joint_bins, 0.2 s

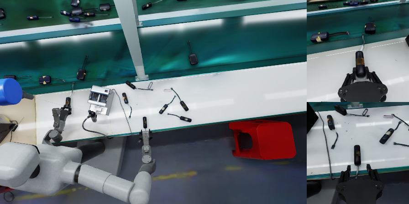R joints 9 109 -85 -108 81 -34 6, 254 -469 72, 72 19 -67, 25 -97 0, 50. L joints 38 2 24 -120 -4 19 32, 338 149 33, 86 13 -50, 15 -99 0, 27. Camera 278 -523 1412, 14 2 -99, 16 -99 0

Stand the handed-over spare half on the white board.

128 116 132 134 125 133 122 178 127 128 128 134 128 122 128 0
